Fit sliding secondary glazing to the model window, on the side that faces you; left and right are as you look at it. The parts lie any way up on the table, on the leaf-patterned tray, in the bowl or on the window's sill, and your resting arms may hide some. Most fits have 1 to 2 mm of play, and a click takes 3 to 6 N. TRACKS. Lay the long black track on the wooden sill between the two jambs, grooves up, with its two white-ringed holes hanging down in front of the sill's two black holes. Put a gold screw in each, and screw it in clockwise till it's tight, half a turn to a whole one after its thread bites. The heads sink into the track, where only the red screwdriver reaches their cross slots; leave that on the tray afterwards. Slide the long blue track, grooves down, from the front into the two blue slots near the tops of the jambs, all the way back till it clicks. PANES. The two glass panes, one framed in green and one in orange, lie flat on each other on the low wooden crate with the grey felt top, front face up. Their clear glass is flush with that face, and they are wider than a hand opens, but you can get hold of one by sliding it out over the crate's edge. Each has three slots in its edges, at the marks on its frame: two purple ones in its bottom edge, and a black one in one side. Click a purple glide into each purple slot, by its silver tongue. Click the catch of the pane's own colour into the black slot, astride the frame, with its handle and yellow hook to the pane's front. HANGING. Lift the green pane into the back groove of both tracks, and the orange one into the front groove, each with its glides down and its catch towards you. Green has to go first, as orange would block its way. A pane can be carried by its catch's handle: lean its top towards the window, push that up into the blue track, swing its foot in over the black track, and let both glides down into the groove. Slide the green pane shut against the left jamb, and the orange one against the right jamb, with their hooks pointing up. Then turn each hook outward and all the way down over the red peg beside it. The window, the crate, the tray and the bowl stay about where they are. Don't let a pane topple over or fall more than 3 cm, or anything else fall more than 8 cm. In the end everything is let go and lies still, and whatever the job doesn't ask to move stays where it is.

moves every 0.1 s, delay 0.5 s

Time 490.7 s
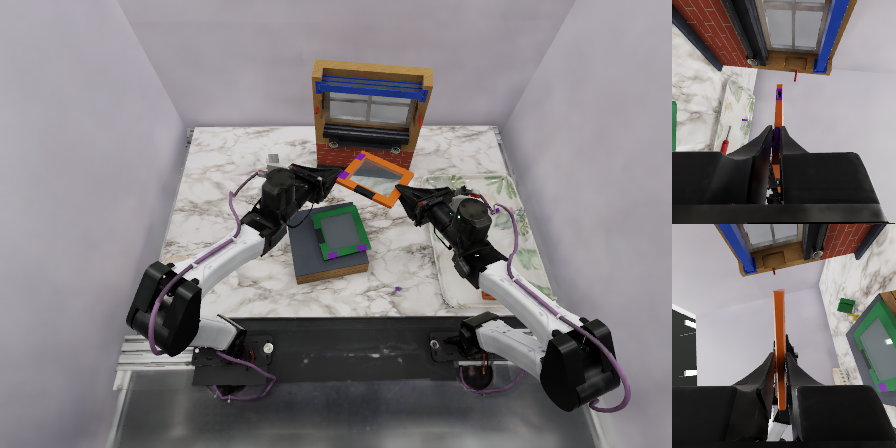C560 R540674375451511587492598484010 L502673388549518585509402516009

L502501498
L501501498
L501500498
L501500499
L501499499
L501499499
L500499501500501500514
L498498502500500500512
L498498502500500500510
L489499511501494500500
L476497510501489501500
L469496505501488501500
L458490497502489504514
L450484493504491506514
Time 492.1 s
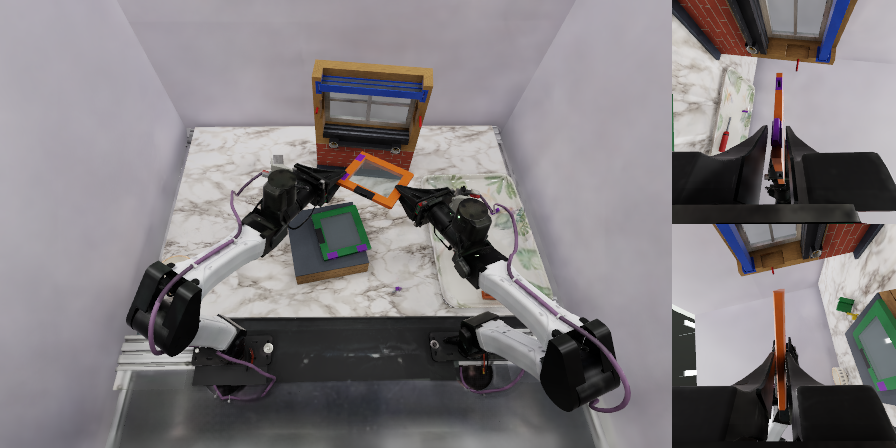C560 R540674375451511586493598483010 L506674384556518581509402516020

L451487498503491507511
L461489505505495513500
L474494510505500519500
L481492514506503524500
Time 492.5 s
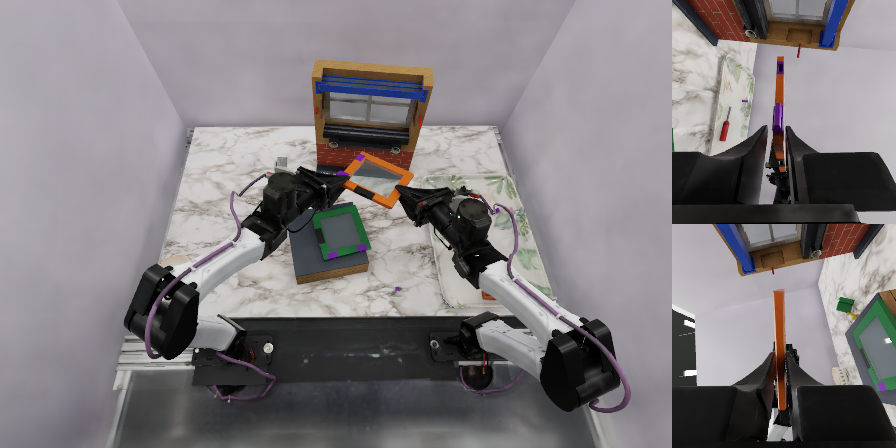C560 R540674375451511586493598483010 L506673380561518577509402516022

L483479516510505525500
R497497499506496496491 L484476516511506525500
R495496499511492492491 L483482515511507526500
R492495497516488488491 L483487514510507527500
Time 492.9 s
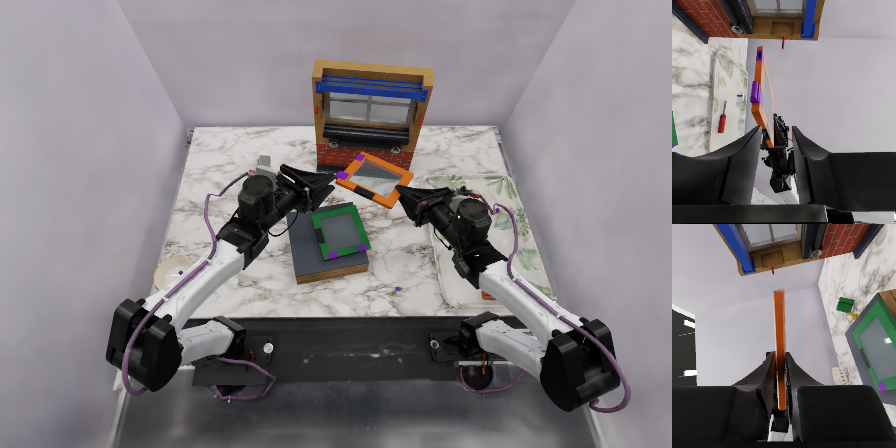C560 R540674375451511586493598483010 L499665374563515576512401510034

R490497496518486485491 L482489514509507527500
R488497495520484484491 L483488513509507527500
R487496493521483484491 L482488513510507527500
R486495493521483484491 L481491513510507527500
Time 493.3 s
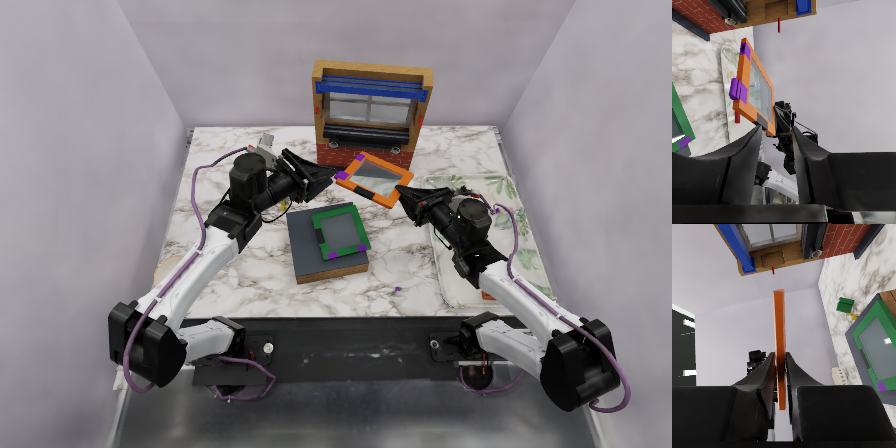C560 R540674375450510586494599485010 L499656373572519567528404496034

R486493493522483483491 L480494512510507526500
R486491493523483483491 L479498512511508526500
R487488494524483484491 L479502511511508525500
R488487495524483484491 L479506511513509524500
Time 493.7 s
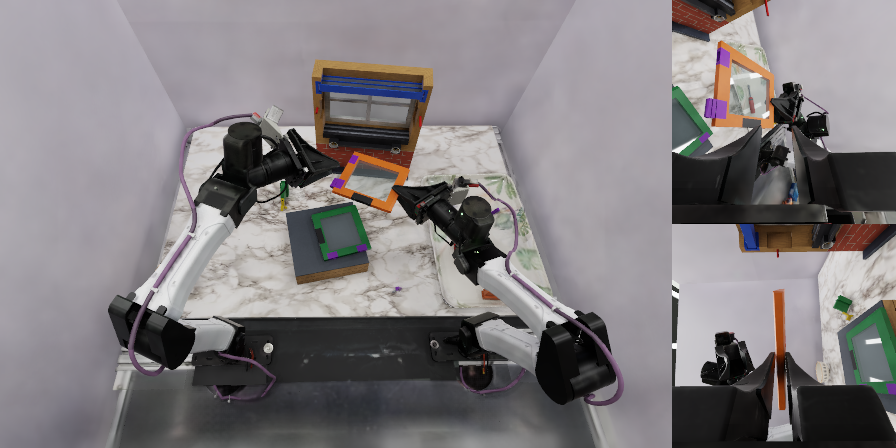C560 R538673374441504581506600499010 L500647372579525556543412479034

R488488495523483484491 L479510510513510522500
R488490495523483484491 L478514510514510521500
R489492495522483484491 L478516510515511519500
R489496494521483483491 L478519510517512517500
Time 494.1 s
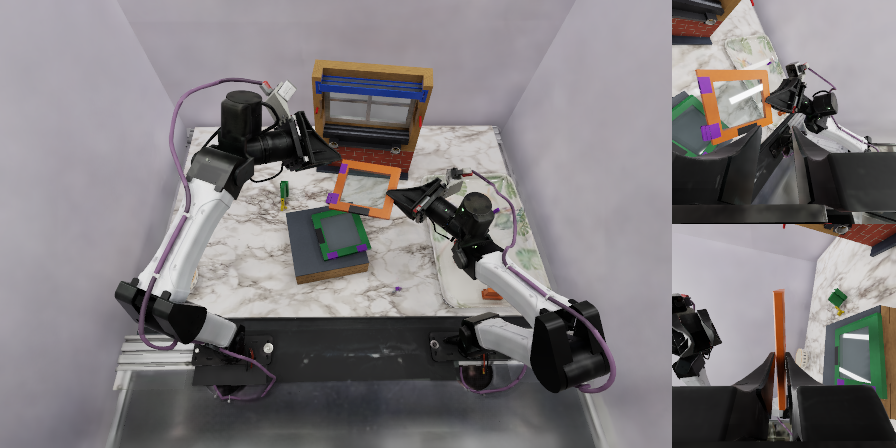C560 R534674372429501571519597518010 L501639371583532546552425460034

R489498494520483483491 L479521510518513515500
R489501494519483483491 L479524511518514513500
R489504494517484483491 L481525511519514511500
R489507494516484482491 L481529512519515509500
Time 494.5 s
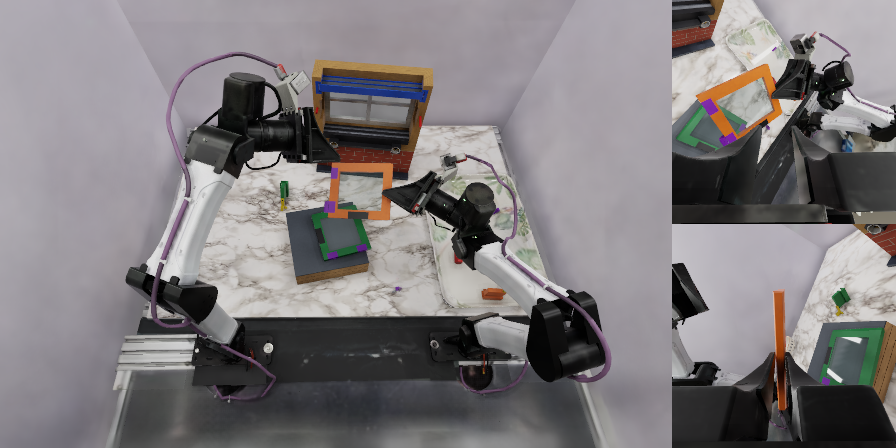C560 R531670371419497558527587541010 L501638370585538535552439440034

R490508493515484482491 L482534511519515508500
R490508493515484482491 L481538510518515508500
R489510491515483482492 L481538509519516507500
R488512490514483482491 L482535508520516506500
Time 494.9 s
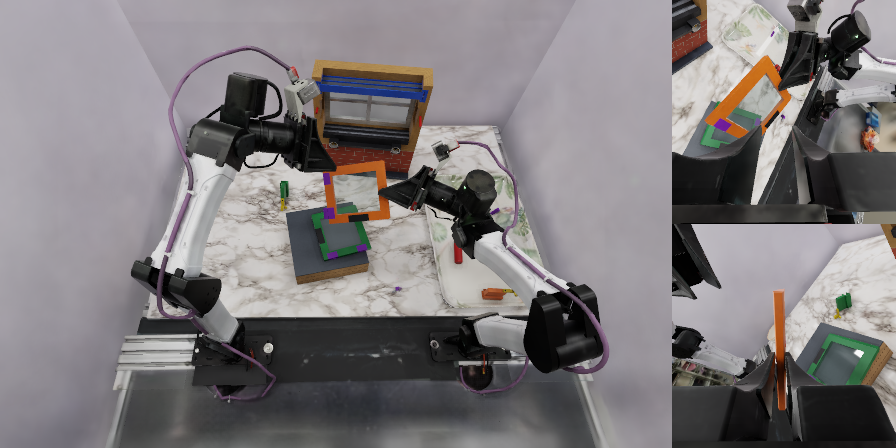C560 R528667369410497544529571564010 L500642367588541523542453422034

R489513490513483482492 L482535508519516506500
R493514491508487486491 L483530509513510506500
R495514490506488487491 L483530510511509506500
R496515490504489488491 L483530509509507507500
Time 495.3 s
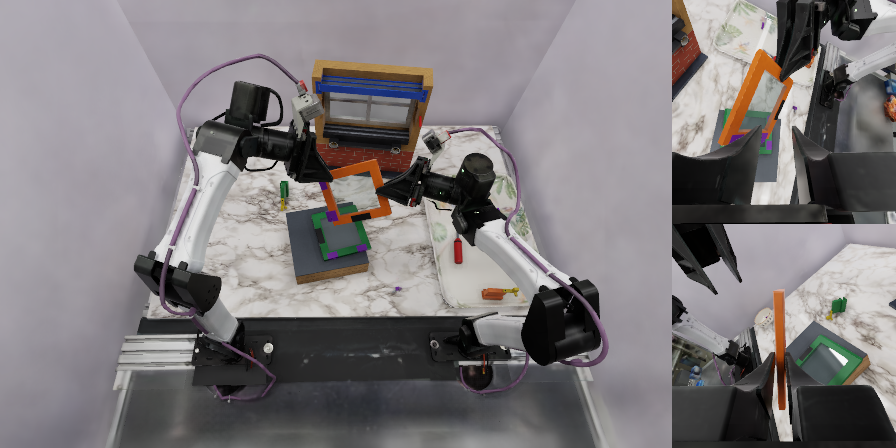C560 R526665369406503533529552580010 L499649366591539511524468408034

R494512490504489489491 L482531509508507507500
R494510490503489491491 L482529509506505507500
R494510488505488489491 L482525509503501507500
R493508487508486487491 L483520509500498507500
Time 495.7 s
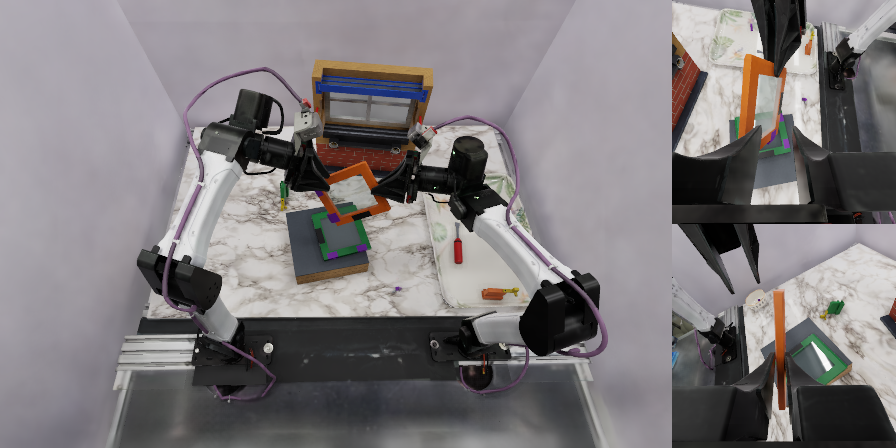C560 R523664368403511522525533591010 L499654365593537500505486401034

R494507487506487489491 L483516509499496507500
R494509486507487488491 L483515509497495507500
R495512486507486486491 L483515510497495507500
R496512488504488488491 L484515510496494507500
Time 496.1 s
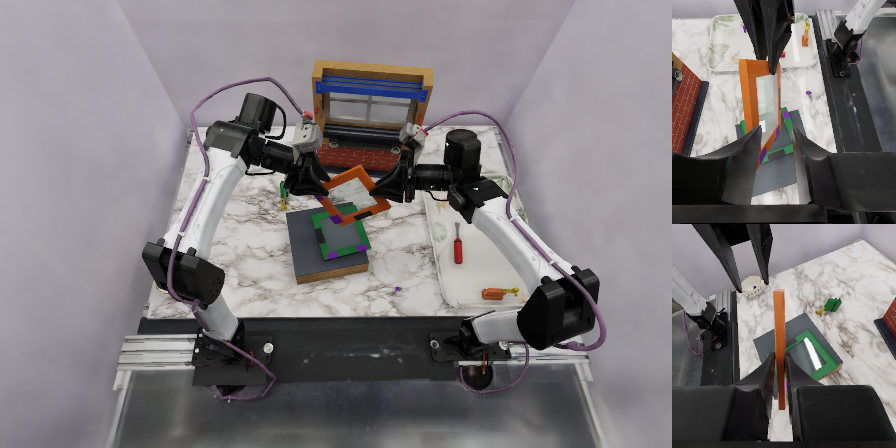C560 R521665368403518517521523595010 L498658365593537493494496400034

R498512489501492491491 L486513510497494507500
R502514488497495494491 L490509507499496506500
R502511489495497495491 L494505503500498505500
R501509489495497497491 L497502502501499503500
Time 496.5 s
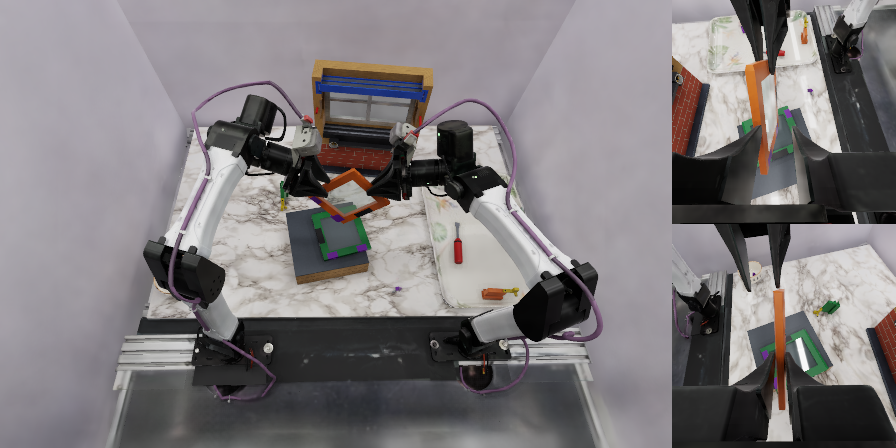C560 R519664367404525510513508599010 L498659365592538492492498400034

R501507490495497497491 L498499502
R500505491495497498491 L499498502
R500504493495498499491 L500497501
R499502495496498500491 L501497501
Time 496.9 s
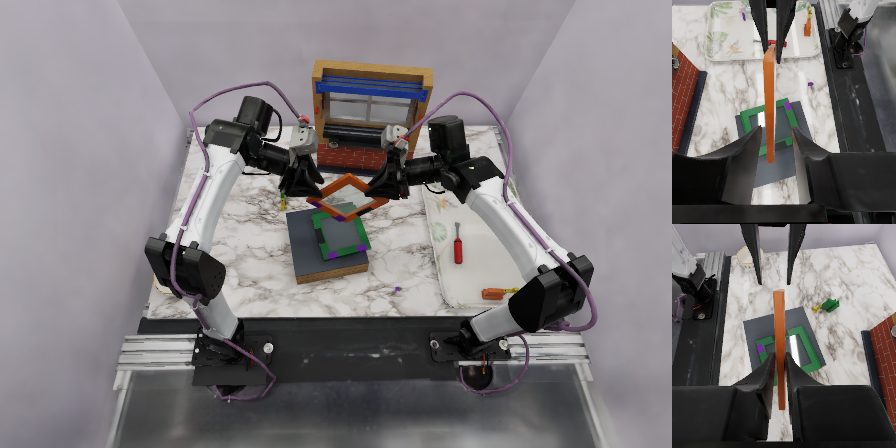C560 R518665367405531506507501600010 L495662366591541493495494400034

R499502497
R499500498
R499498498
R499497498
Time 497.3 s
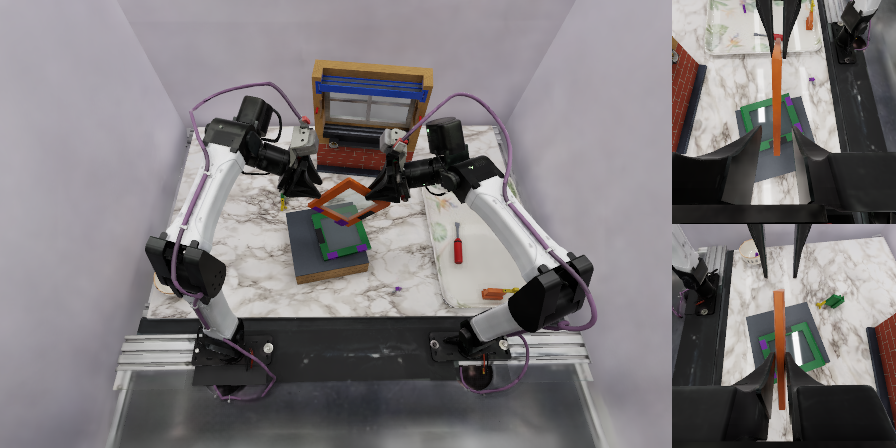C560 R519666365406533504506503600010 L494663367590544494496494400034

R499496499
R500497500
R500498500
hold
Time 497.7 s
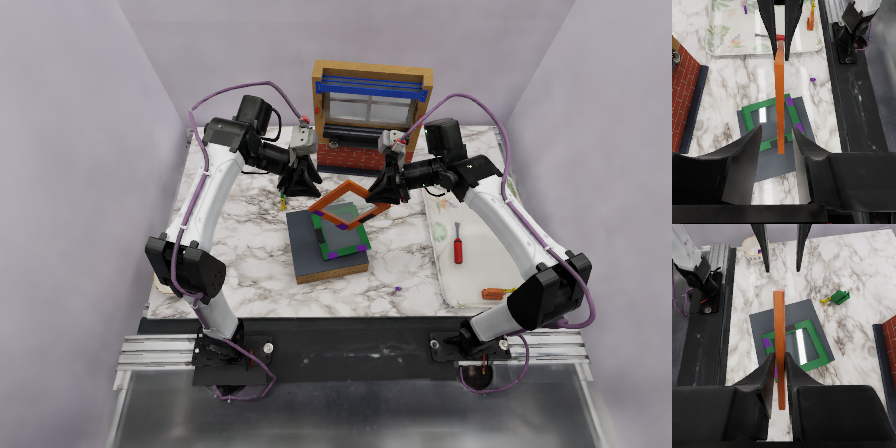C560 R519667365406535503505506600010 L494663367590543495497495400034

hold
hold
L508504497500499500500
L514507495
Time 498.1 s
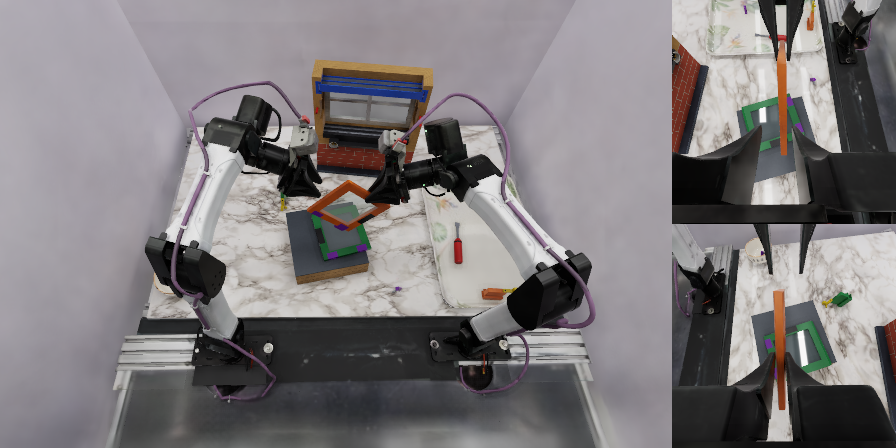C560 R518667364406534501504506600010 L494663367590543495497495400034

L518510493500498501500
L517508491
L513504493502497502500
L508501495502497502500
L506503497501497502500
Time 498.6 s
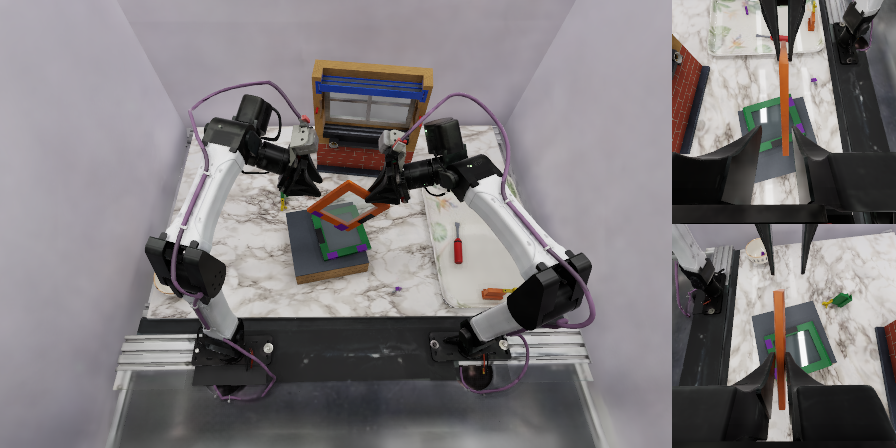C560 R518667364406533501504506600010 L494663368590543495497495400034

L506504497500498502500
L506506496
L507506495
L505506496
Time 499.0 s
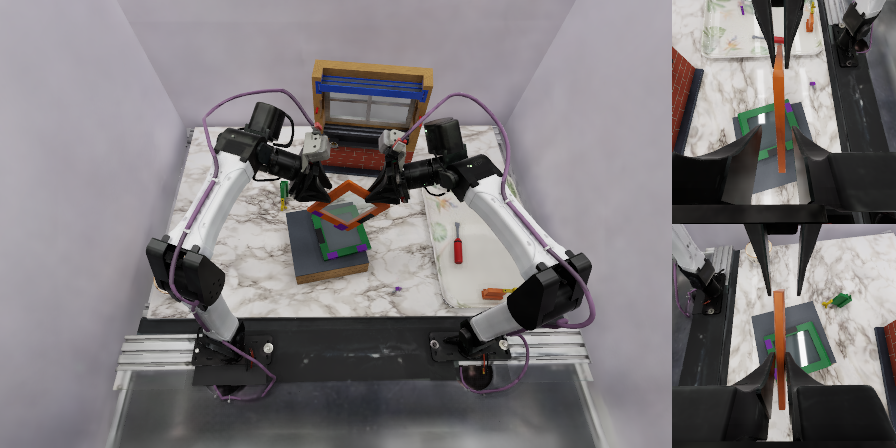C560 R518667364406533501504506600010 L500666366590544495497495400034

L502504496
L500501496
L499501496
L499502495
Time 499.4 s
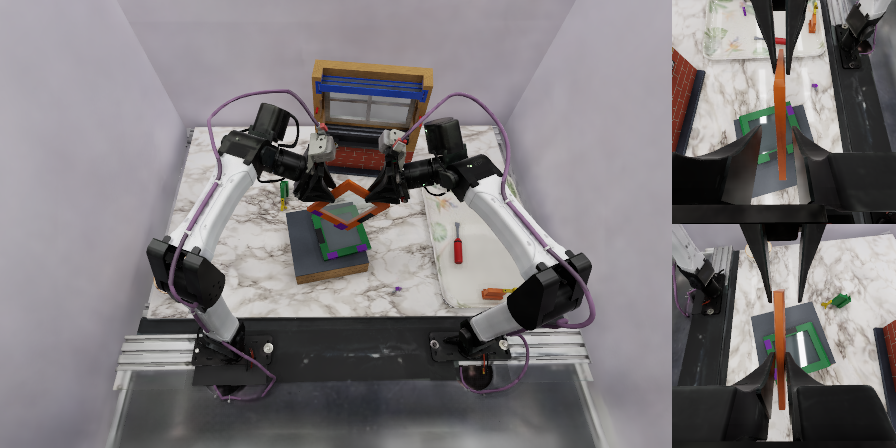C560 R518666364406533502504505600010 L502667366590544495497495400034

L499502495
L499501495
L499499497
L499499499
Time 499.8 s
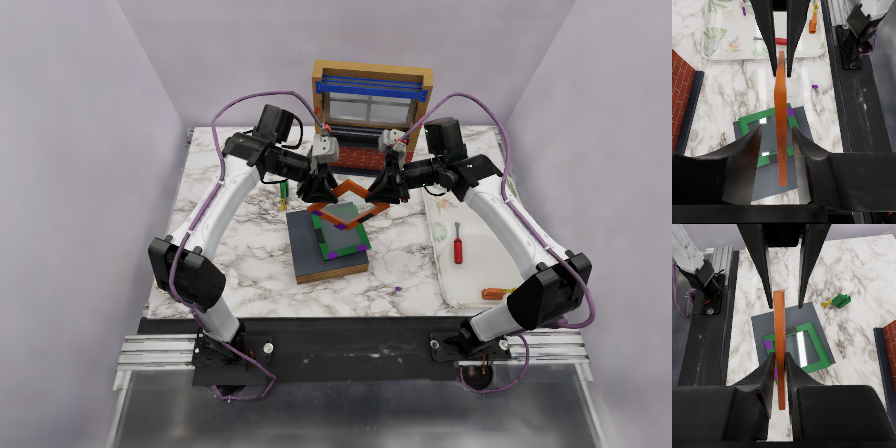C560 R518666364406533502504505600010 L503667366590544495497495400034

hold
hold
hold
L500502500
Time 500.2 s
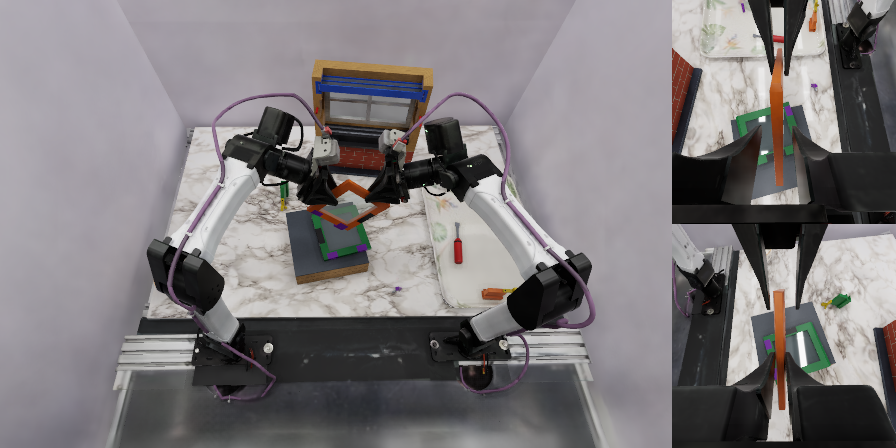C560 R518667364406533502504506600010 L503668365589545496498495400034

hold
hold
hold
hold
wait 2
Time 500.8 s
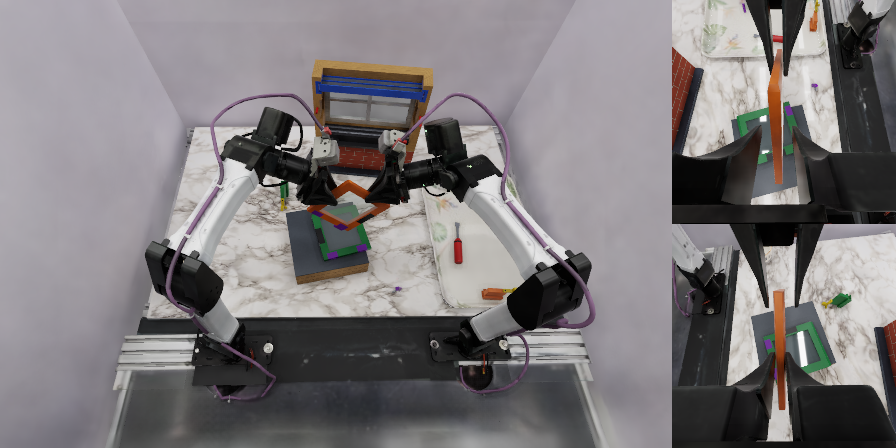C560 R518667364406533501504506600010 L503668365589545497499495400034

L500500500500500500466
L500500500500500500466
L500500500500500500479
L500500501500500500491
L500500501500500500491
L500500501500500500491
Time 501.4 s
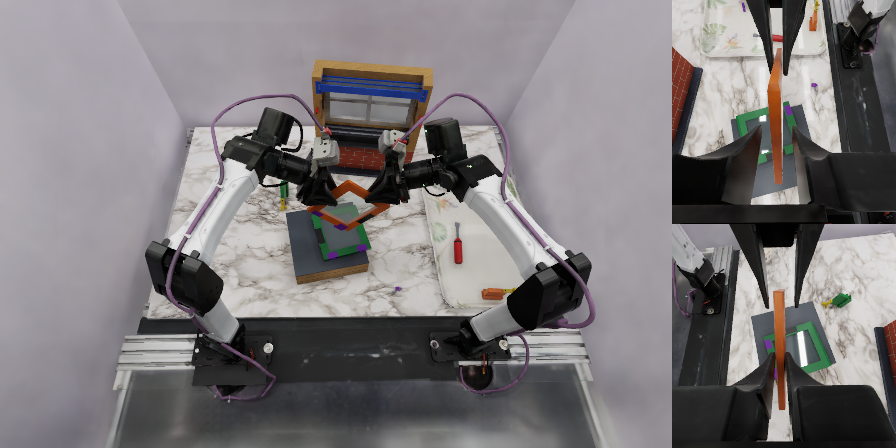C560 R518667364406533501504506600010 L503668365589545497499495400028

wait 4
R511496500500501499524
R521493501500501499524
R521492499500501499521
R522491499
R518494496
R517496495497498499500
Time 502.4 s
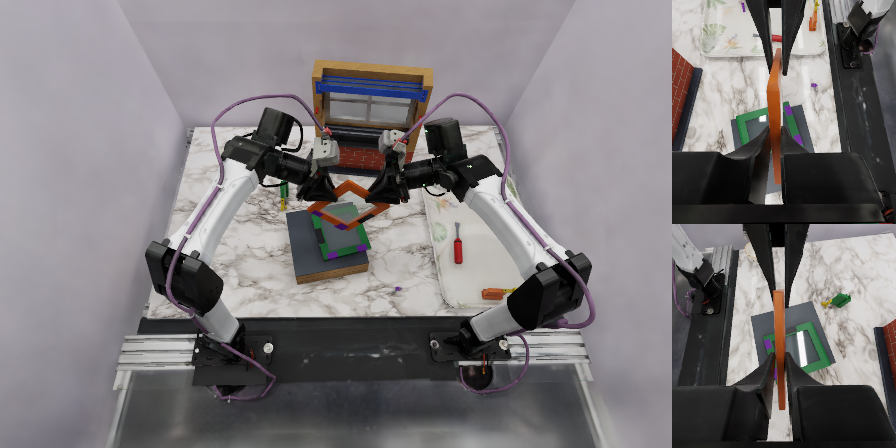C560 R518667364406533502504506600010 L503668365589545496499495400010

R516497496497498499500
R513499496497498499500
R510501496496498499500
R510502497496498499500
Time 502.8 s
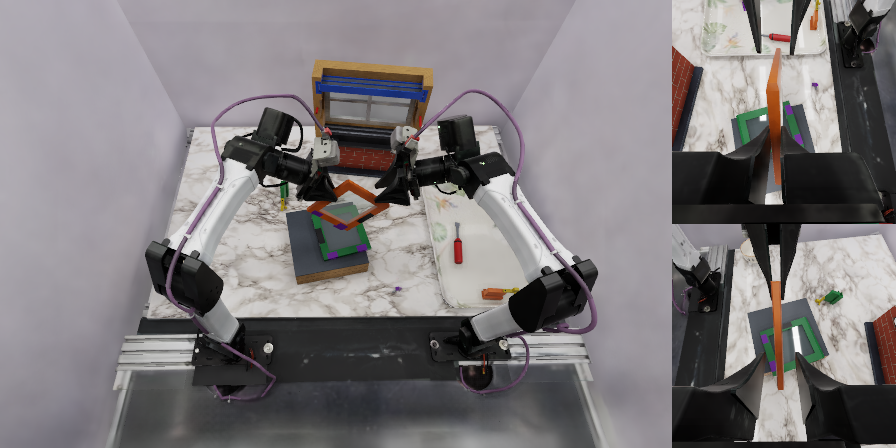C560 R524664365406533505506503600032 L503668365589546497499495400010

R510502498495499499500 L501498499
R510501499495499500500 L501498499
R506504499495499500500 L501498499
R503506499494499500500 L501498499
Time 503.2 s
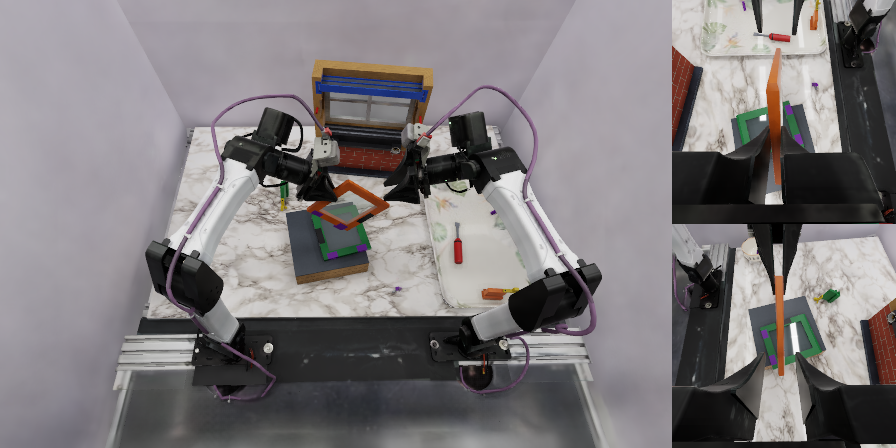C560 R529661365406533505505501600032 L503668365589546497499495400010

R500506500494498499500 L500498499
R500506500494499499500 L500498499
R500506501495499499500
R500508502494499499500 L501498499
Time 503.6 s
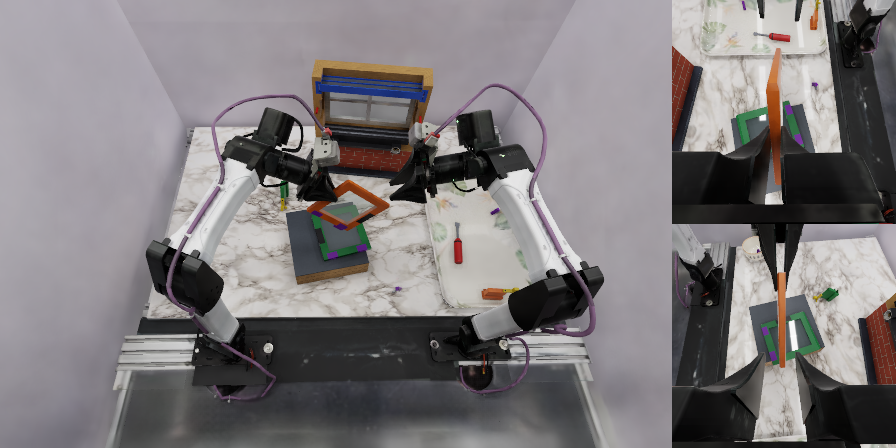C560 R532660364406533505505500600032 L503668365589546497499495400010

R500507502495499500500 L501498499
R500506502496500500500
R500503500
hold
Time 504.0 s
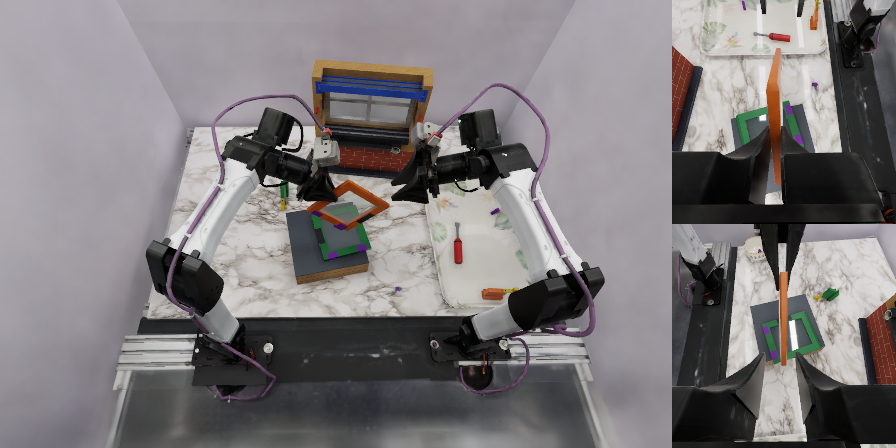C560 R532659363406533504505500600032 L503668365589546497499495400010

hold
hold
hold
hold
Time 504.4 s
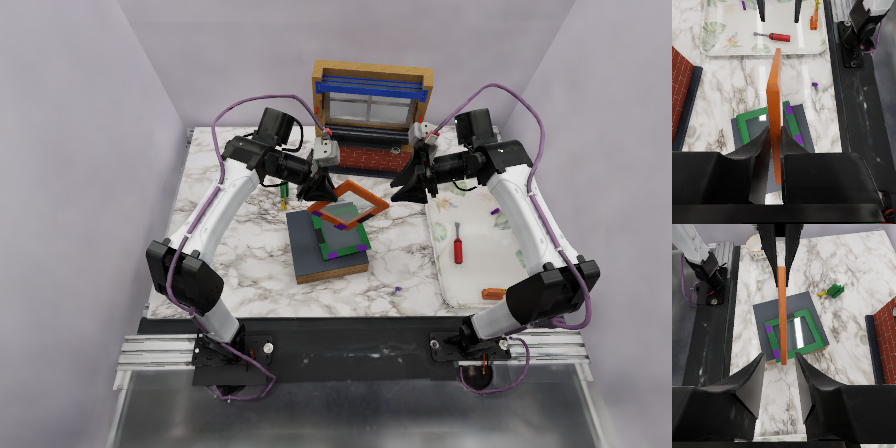C560 R532661364406534502504505600032 L503668365589546497499495400010

R505507487501499498500
R509514475502497496500
R513519464503496494500
R512514467504497495500
R513516467505496494500
R514522468504496493500
R516529465503495491500
R514525471503496492500
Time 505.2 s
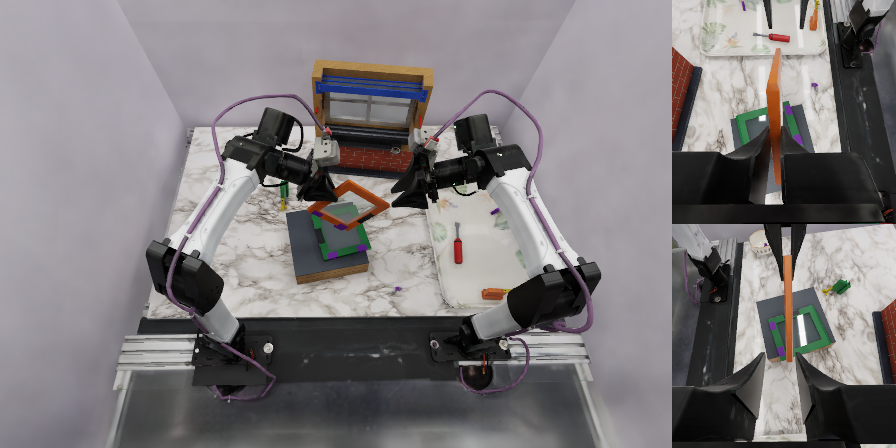C560 R533665361406535500503507600032 L503668365589546496499495400010

R514529476504495491500
R515535480504495491500
R516544479503494490500
R514537484503495491500
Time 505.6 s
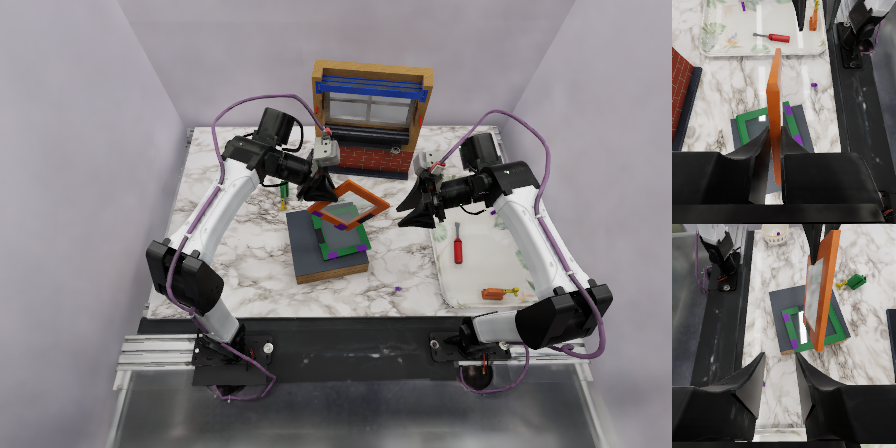C560 R536669350407537497499504600032 L503668365589546496499494400010

R513537491504494492500
R512539498504494493500
R513547500503493493500
R510540502502494494500
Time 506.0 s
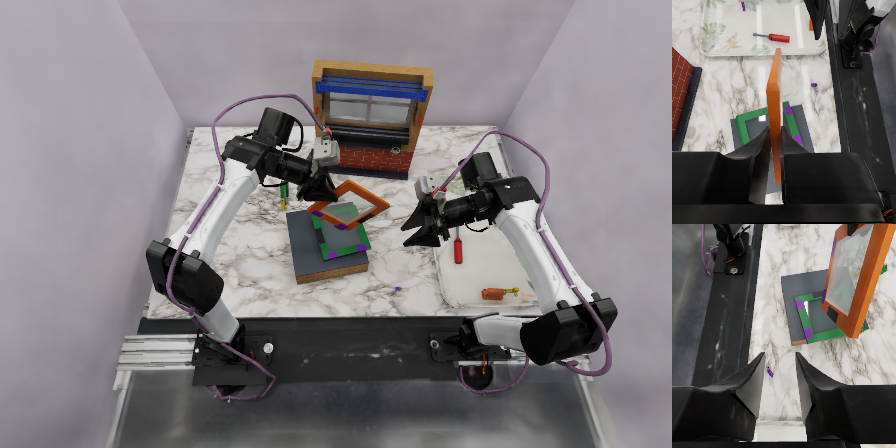C560 R539677342409542493494503600032 L503668365589546496499494400010

R510542504503494494500
R509543505504493495500
R511550505503493495500
R509542505502494495500
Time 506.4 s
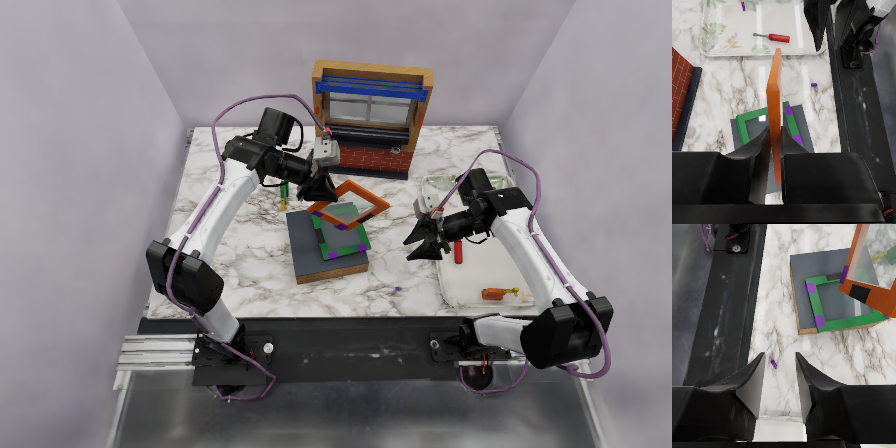C560 R542687339412546490490502599032 L503668365589546496499494400010

R510542502503493496500
R510542499504492496500
R512547495503492497500
R511541495502493496500
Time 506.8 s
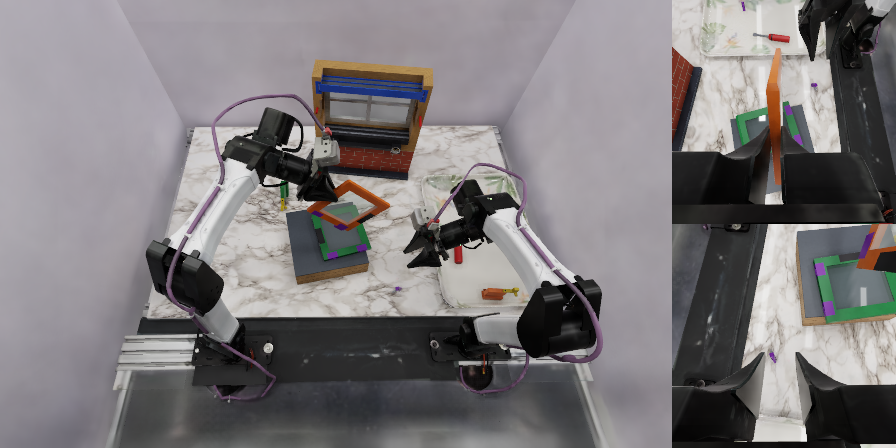C560 R544699339413548485485503599032 L503668365589546496499494400010

R510534494503493497500
R508528493504493498500
R508527491502494498500
R508525490501494497500
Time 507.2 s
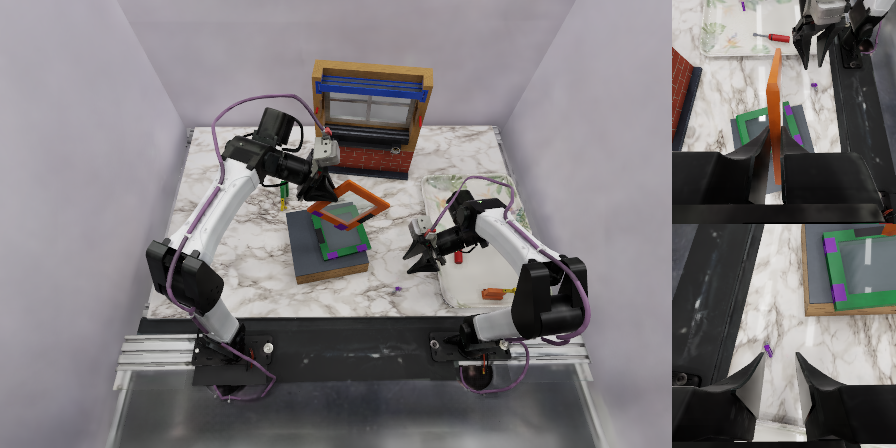C560 R546711339415549482480503598032 L503668365589546496499494400010

R507521492501495497500
R507518492501495497500
R507516492500496497500
R507515492499496497500
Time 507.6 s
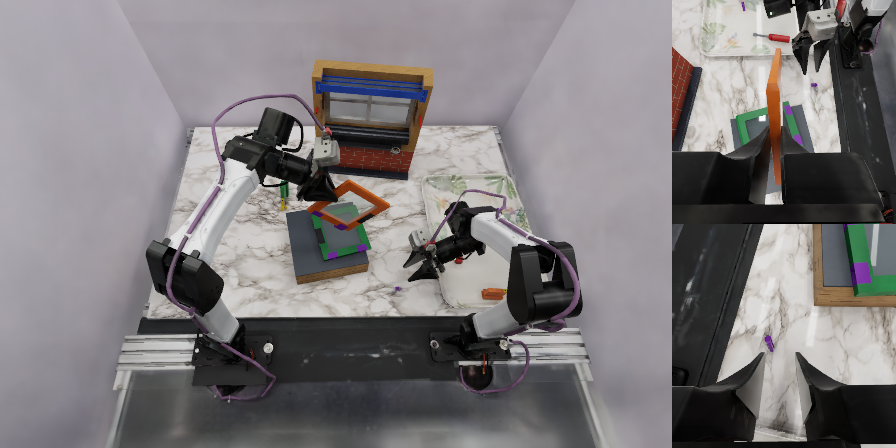C560 R548721337415549479476501597032 L503668365589546496499494400010

R506515491498496497500
R506515491498496497500
R506513491498496497500
R505510492498497497500
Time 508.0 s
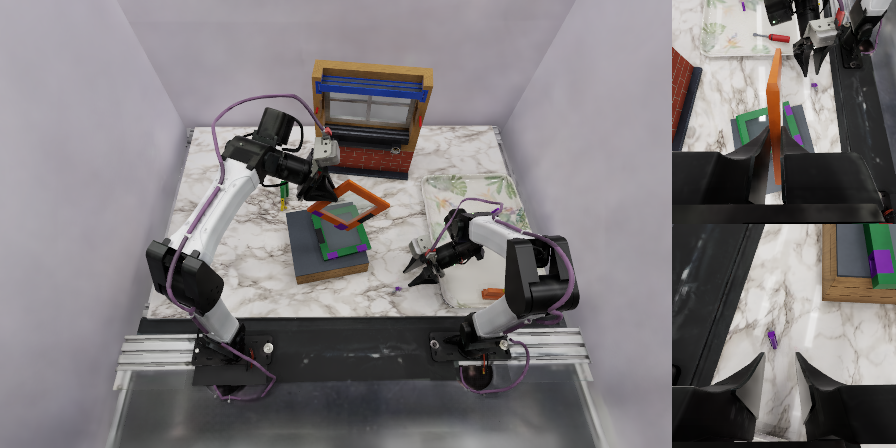C560 R549725336416549477474499596032 L503668365589546496499495400010

R505507493498497497500
R505506493498497497500
R505506493498497497500
R505506493497498497500
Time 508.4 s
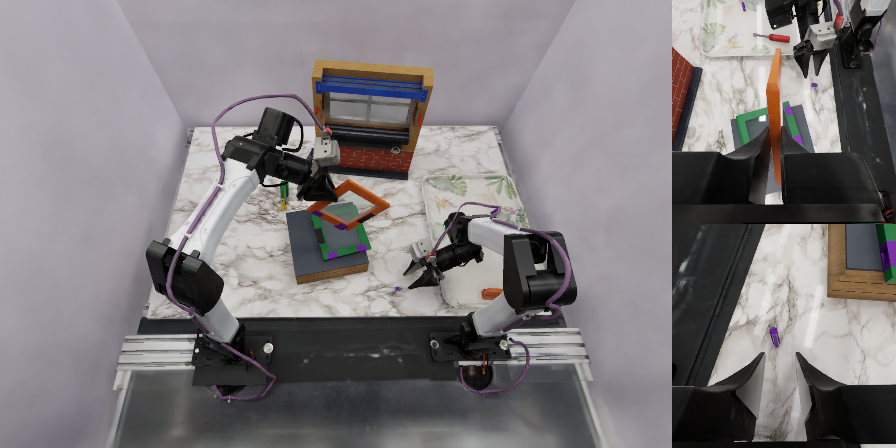C560 R550728335416549476472499596032 L503668365589546496499495400010

R504504493497498497500
R503502493497499498500
R501501494497499499500
R500500496
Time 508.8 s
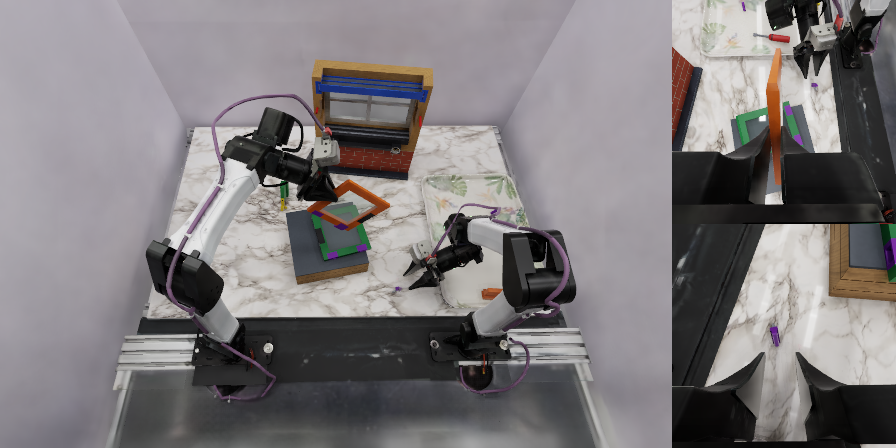C560 R550729335416549476471498596032 L503668365589546496499495400010

R500499497
hold
hold
hold
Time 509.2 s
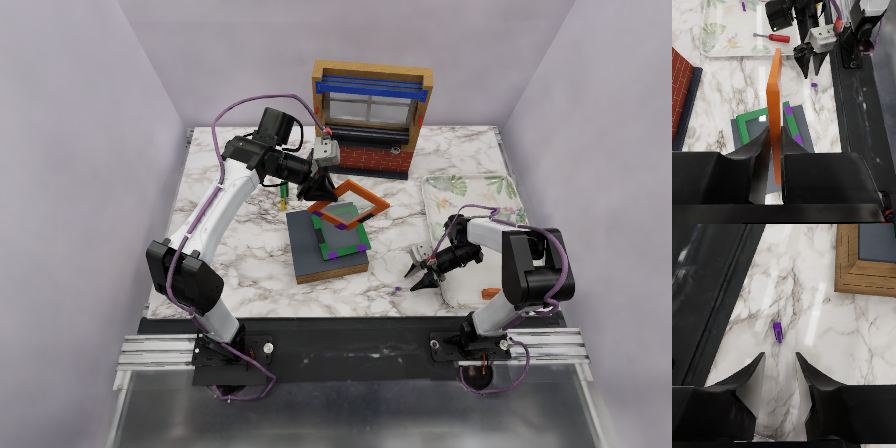C560 R551730334418551474470499595032 L503668365589546496499495400010

hold
R499499502
hold
hold
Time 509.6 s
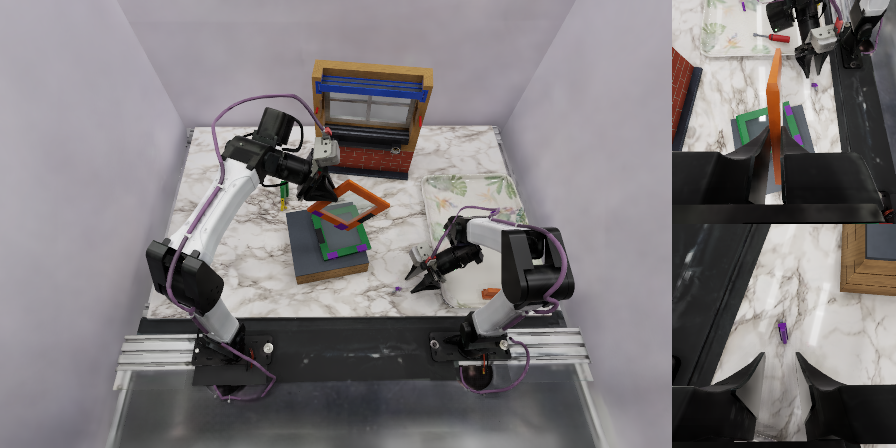C560 R551731333418550473469502595032 L503668365589546496499495400010

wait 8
R494503501
R490505500
R487507500502500501500
R486507497
R487505498
R489503500
R490502501502502502500
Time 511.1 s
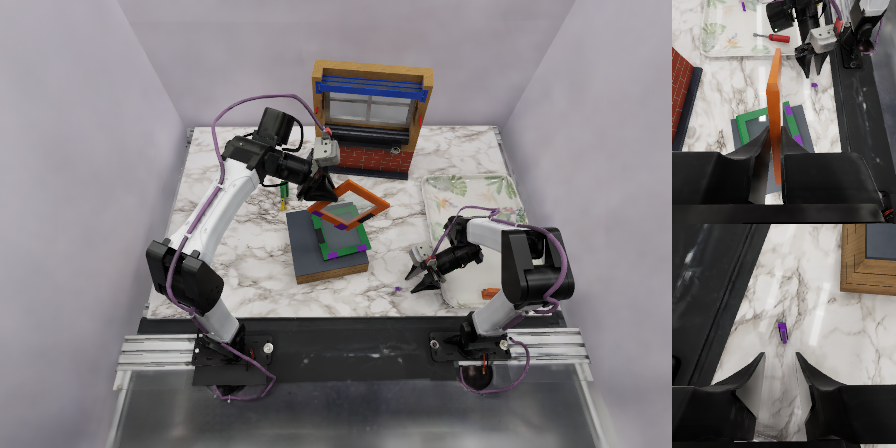C560 R551731333418551473469501595032 L503668365589546496499495400010

R490502500
R489502499
R491501499
R494500500
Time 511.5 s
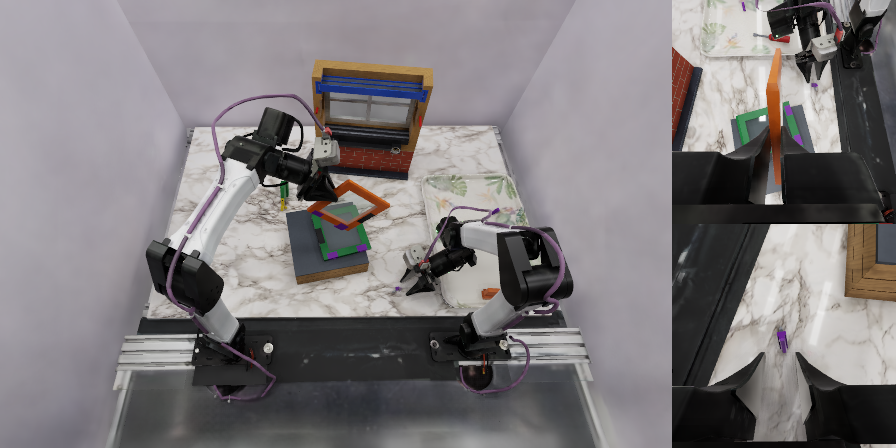C560 R548733332419551472468501595032 L503668365589546496499495400010

R496498500
R496498500
R497498499
R497498499
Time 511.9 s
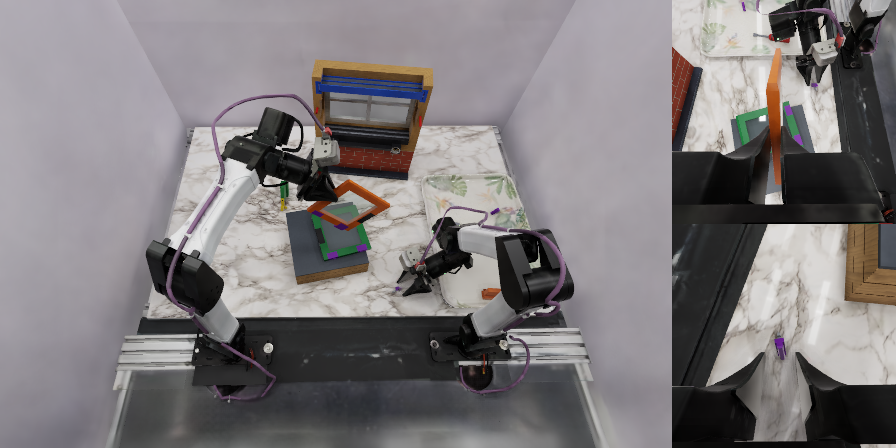C560 R546735332419552473468501595032 L503668365589546496499495400010

R497498498
R498498499
R498499499
hold
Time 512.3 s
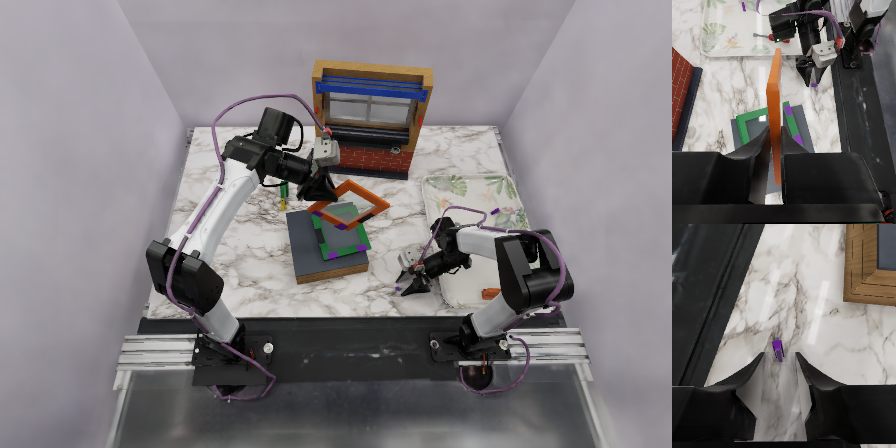C560 R545735333419552474469500595032 L503668365589545496499495400010

hold
hold
R501500500500500500468
R501500500500500500468
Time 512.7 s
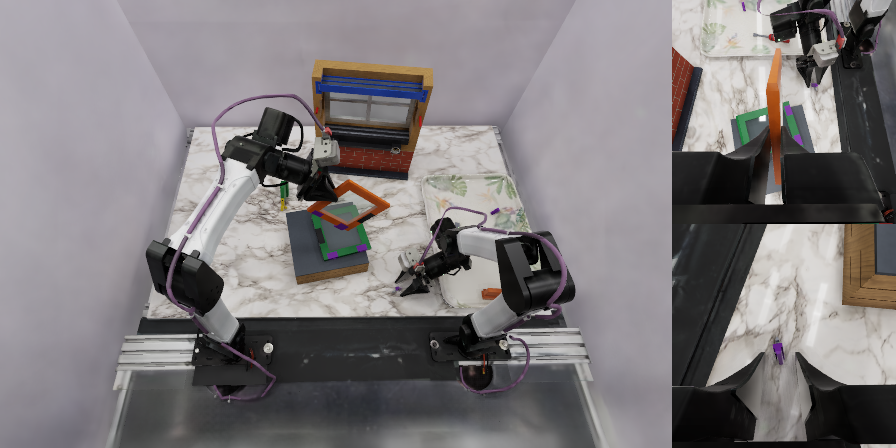C560 R544734332418551474470499595032 L503668365589545496499495400010

R501500500500500500480
R501500500500500500492
R501500500500500500492
R501500500499500500492
